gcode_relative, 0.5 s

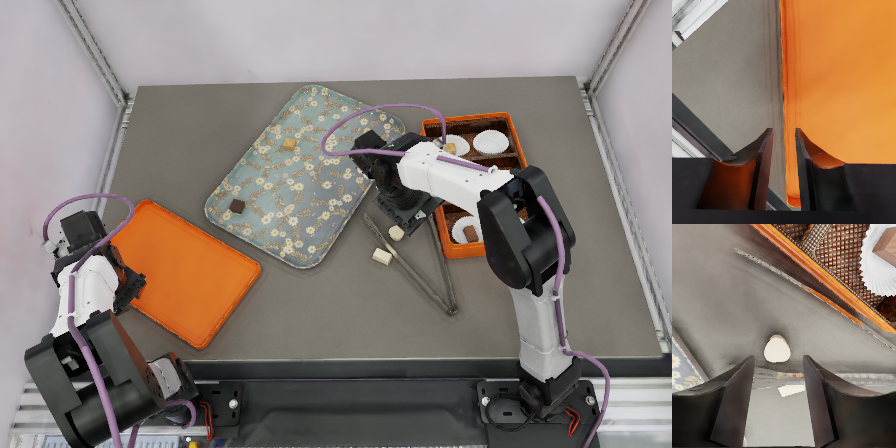R 345 -96 56, 26 -31 -91, -76 -65 0, 49. L 186 431 55, 22 35 -91, 84 -54 -1, 23. Camera -166 6 951, 49 3 -87, 0 -100 -4

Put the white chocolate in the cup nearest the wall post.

T1 G91 G1 X0.8 Y9.1 Z-11.8 A-0.1 B-0.5 C-6.2 S49.1
T2 G91 G1 X0.0 Y0.0 Z0.0 A0.0 B0.0 C0.0 S22.2
